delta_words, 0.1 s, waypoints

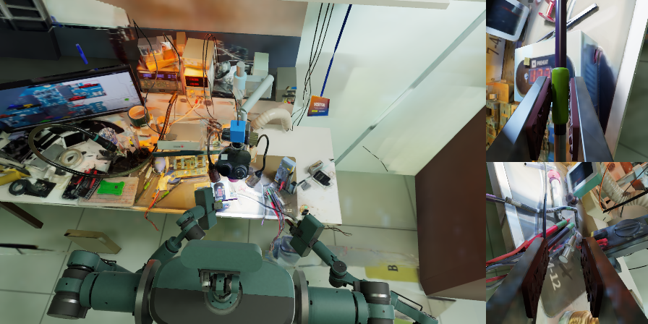R 217 1180 468, -52 32 79, 36 -76 55, 20. L -87 1168 535, 34 74 58, 13 57 -81, 10. Camera 1261, 2 85 53, 100 -2 0

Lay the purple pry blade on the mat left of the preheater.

R right 0 tipnear 1 open 1 L left 60 up 12 near 5 tipnear 3 ccw 9 tipright 2 close 10
